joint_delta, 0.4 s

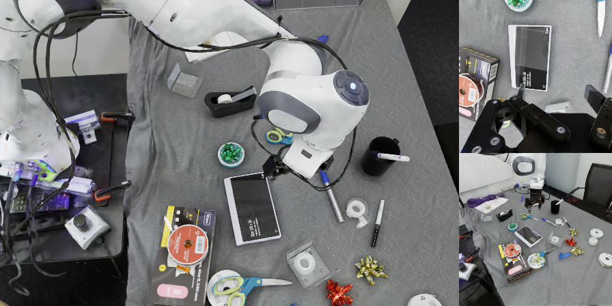R joints 9 35 -29 -93 13 116 59, 616 -179 185, -17 -2 -98, 98 11 -18, 88. Camera 448 -536 1046, 3 45 -89, 100 -7 0

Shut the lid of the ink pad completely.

R500496500489503504496500
